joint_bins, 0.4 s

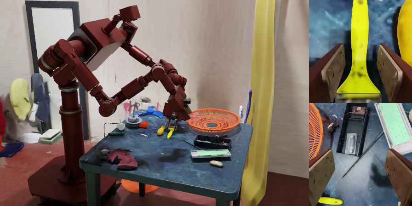R joints -7 94 72 -89 9 92 18, 584 -132 191, 52 19 -83, 11 -98 -16, 50. L joints -16 95 -11 -51 -81 63 35, 447 32 20, -9 -46 -89, -99 -8 14, 30. Camera 960 -1679 830, -32 88 -34, 94 34 0

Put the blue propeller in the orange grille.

128 128 128 128 128 128 128 172 119 108 120 81 132 147 99 167
